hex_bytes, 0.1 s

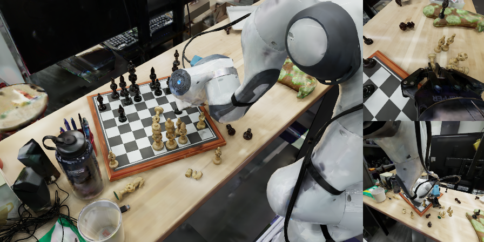R 129 778 812, 40 71 58, 83 0 -56, 20. Camera 798, 0 74 67, 100 0 0

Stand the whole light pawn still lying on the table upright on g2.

83A7FC7B28097F57FCFF1
